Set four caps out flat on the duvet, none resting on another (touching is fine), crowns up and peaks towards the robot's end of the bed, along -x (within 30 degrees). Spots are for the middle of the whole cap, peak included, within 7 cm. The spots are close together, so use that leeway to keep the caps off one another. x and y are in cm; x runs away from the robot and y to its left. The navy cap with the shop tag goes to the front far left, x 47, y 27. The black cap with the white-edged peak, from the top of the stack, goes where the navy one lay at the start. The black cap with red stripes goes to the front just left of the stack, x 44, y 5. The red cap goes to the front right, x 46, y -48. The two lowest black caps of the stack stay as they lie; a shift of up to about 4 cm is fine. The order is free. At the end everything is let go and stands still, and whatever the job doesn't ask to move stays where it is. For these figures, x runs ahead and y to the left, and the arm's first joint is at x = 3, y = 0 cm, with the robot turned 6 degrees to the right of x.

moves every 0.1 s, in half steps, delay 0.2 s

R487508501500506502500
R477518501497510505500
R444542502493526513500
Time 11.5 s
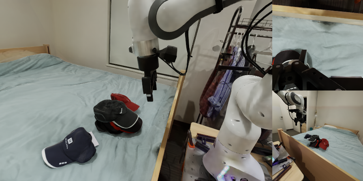C525 R524565375526597502474509404088e617464341

R417564505490538518500
R390588509485552523500
R370606513482562525500
R357616516480568526500
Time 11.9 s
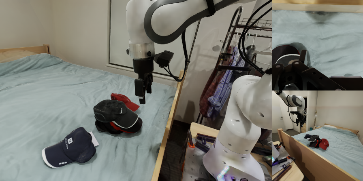C525 R514572375516599496461503408088e610463344

R351618517480570526500
R347616518480570526500
R342614519482570527500
R340612519482570529500
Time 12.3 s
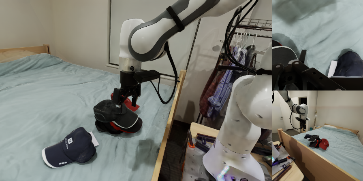C525 R494589376496599485434486426088e593463351

R337614514482570529500
R346606510482564527500
R355600508483558523500
R384576508486544517500
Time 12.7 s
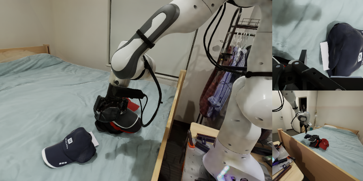C525 R473605378474595481416468456088e573469358

R410556511489530514500
R440530514494518511500
R462510514496510507500
R477498511499504506500
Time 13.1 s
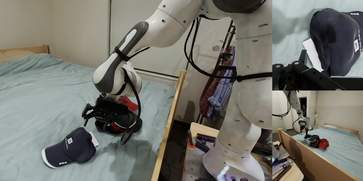C525 R460616378464592482412461474088e560476363

R484492509
R487492505
R489494504
R491496504
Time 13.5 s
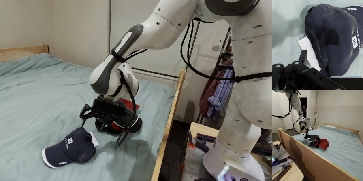C525 R458616379463591483412460476088e557478364

R495498503
hold
hold
hold
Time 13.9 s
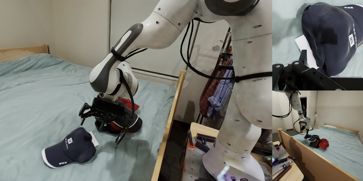C525 R457615379462591483412458476088e557478365

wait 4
R494504509
R488506518498500500500
R478518528
R470530533497502497500
R464550525
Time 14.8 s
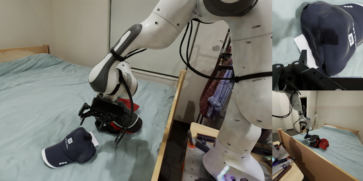C525 R455616381461590483412458477088e556479366

R462564516
R462572504
R465572499
R470562496
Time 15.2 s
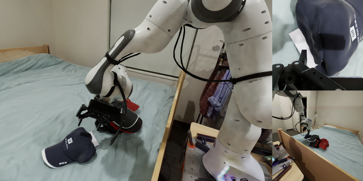C525 R451623383461590482412458479088e551484369

R473550494
R477538493
R479528493
R484520497
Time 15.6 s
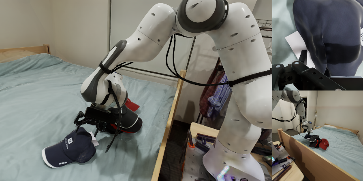C525 R448632383462591481411459479088e545491372

R486514497
R490508498
R494504499
R497502497
